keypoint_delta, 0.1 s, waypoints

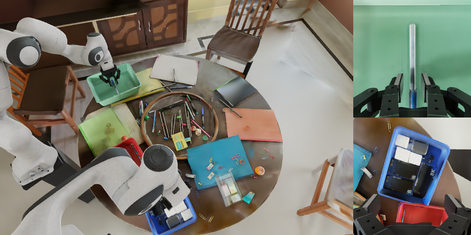R -42 805 180, 0 100 0, -73 0 -69, 85. L -397 1079 901, 10 98 -17, -89 1 -46, 25. Camera 1122, 0 86 51, 100 0 0

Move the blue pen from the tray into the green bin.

L506444494496499496504499501
